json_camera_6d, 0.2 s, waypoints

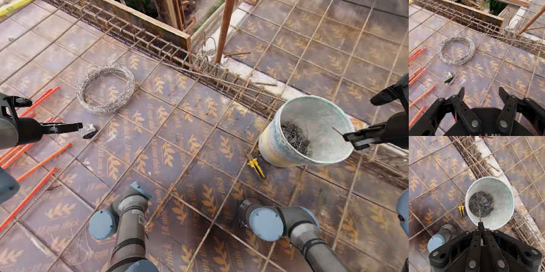R 400 3 382, 9 11 99, 91 -41 -4, 3. L -495 -40 511, 3 -20 98, 100 2 -3, 87. Camera 886, -3 -30 -95
{"right": {"position": [0.400, 0.003, 0.382], "rotation": [-0.401, -0.905, 0.142, 0.911, -0.410, -0.040], "gripper": 0.003}, "left": {"position": [-0.495, -0.040, 0.511], "rotation": [0.009, -0.981, -0.196, 0.999, 0.015, -0.031], "gripper": 0.087}}

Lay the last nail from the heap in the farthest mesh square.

{"right": {"position": [0.373, -0.106, 0.408], "rotation": [-0.306, -0.949, 0.082, 0.947, -0.312, -0.080], "gripper": 0.000}, "left": {"position": [-0.495, -0.040, 0.511], "rotation": [0.009, -0.981, -0.196, 0.999, 0.015, -0.031], "gripper": 0.088}}
